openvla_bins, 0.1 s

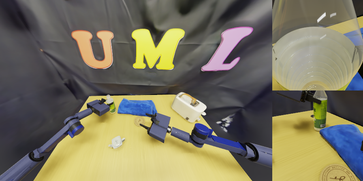R 58 196 515, -85 -19 50, 51 -55 66, 82. L -238 101 669, 47 -24 85, 87 31 -39, 63. Base. Camera 651, 0 -78 -63

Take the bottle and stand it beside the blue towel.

128 128 128 128 128 128 255 128 129 129 128 128 128 154 128 128 128
